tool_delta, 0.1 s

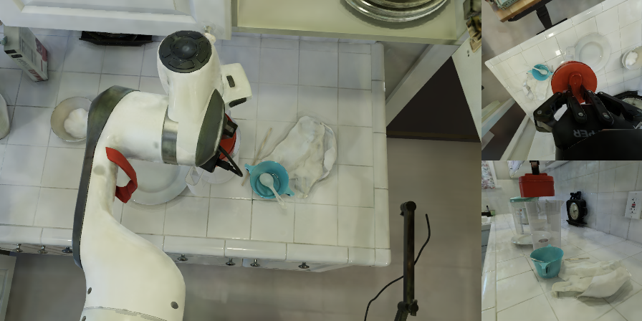R -68 867 310, 1 100 3, -90 0 44, 26. Camera 1378, 0 96 27, 100 0 0

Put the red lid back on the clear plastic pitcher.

R490499509500500500474
